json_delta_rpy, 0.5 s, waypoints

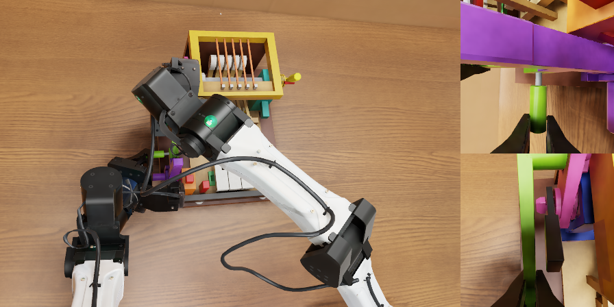R 437 129 130, 51 5 -86, 2 -100 -5, 7. L 349 179 101, 77 -40 -50, -56 -3 -83, 12. Camera 140 206 860, 27 -23 -93, -6 -97 23

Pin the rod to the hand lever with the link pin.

{"right": {"position": {"x": -1.4, "y": -0.3, "z": 0.3}, "rotation": {"roll": -0.4, "pitch": 0.1, "yaw": 0.6}, "grip": 0.00}, "left": {"position": {"x": -1.0, "y": -2.9, "z": -1.2}, "rotation": {"roll": -0.9, "pitch": 0.3, "yaw": -0.7}, "grip": 0.00}}
